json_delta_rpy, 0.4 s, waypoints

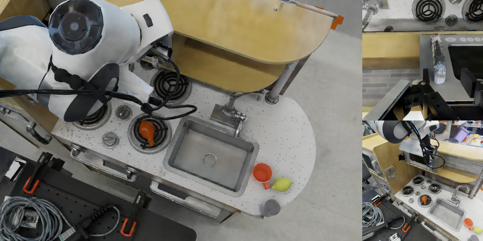R 633 -27 395, 46 3 -89, -4 100 1, 48. Camera 286 -261 1081, 31 14 -94, 42 -91 0

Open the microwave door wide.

{"arm": {"position": {"x": 18.2, "y": 0.0, "z": -35.7}, "rotation": {"roll": -0.1, "pitch": 0.2, "yaw": 0.0}}}
